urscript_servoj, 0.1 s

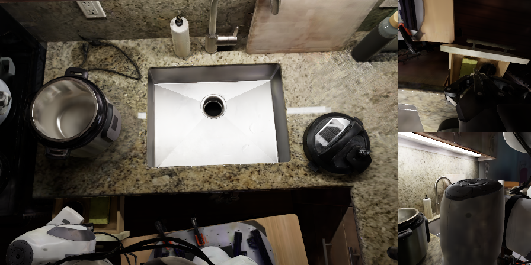R joints 26 4 37 -147 -16 152 75, 207 406 1, 8 -1 -100, -6 100 -1, 0. Camera 242 4 989, 23 -4 -97, -15 -99 0
servoj([0.4610, 0.0737, 0.6389, -2.5663, -0.2808, 2.6509, 1.3159])
rq_move(255)

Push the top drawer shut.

servoj([0.4629, 0.0695, 0.6425, -2.5714, -0.2858, 2.6506, 1.3169])
